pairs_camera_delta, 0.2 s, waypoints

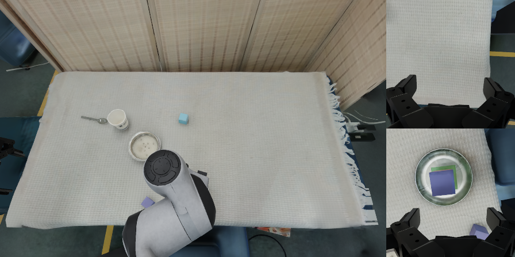R -44 198 676, 4 39 92, -27 89 -37, 85. L -467 115 540, 3 37 93, -4 93 -37, 85. Camera 858, 0 -40 -91

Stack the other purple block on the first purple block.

R: position x=-50 y=+19 z=+12 rotation rx=-0.6 ry=+1.3 rz=+6.6 grip=-1 | L: position x=-11 y=-2 z=+4 rotation rx=-0.8 ry=-0.4 rz=+0.8
